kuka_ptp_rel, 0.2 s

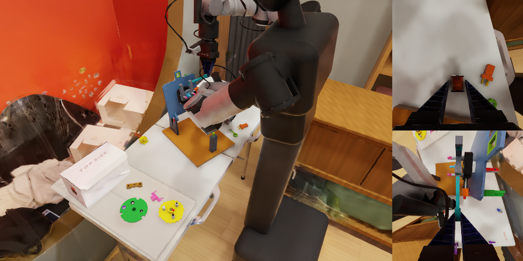R joints -74 -57 51 -95 -99 89 -108, 364 -120 267, -13 34 -93, 93 -28 -24, 14. L joints -54 12 -71 -77 56 53 117, 252 -155 25, -7 -50 -86, -99 16 -1, 41. Camera -172 843 942, 38 -62 -68, -85 -53 0

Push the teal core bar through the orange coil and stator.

R: GRIP(0.0)
L: PTP_REL {A1 -1.61, A2 0.44, A3 -2.26, A4 -0.02, A5 1.25, A6 -1.71, A7 -1.46}
L: GRIP(0.0)
